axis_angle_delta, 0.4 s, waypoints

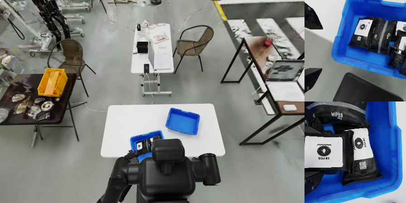R 319 27 20, 43 1 -90, 11 -99 5, 67. L 198 230 181, 19 8 -98, -90 -39 -21, 75. Camera -133 47 1540, 55 1 -84, -3 -100 -2

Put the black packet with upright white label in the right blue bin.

right position: 0.1 0.0 0.0; rotation: -0.97 -0.23 -0.11 0.3; gripper: 2.4
left position: 0.0 0.0 0.0; gripper: 7.6
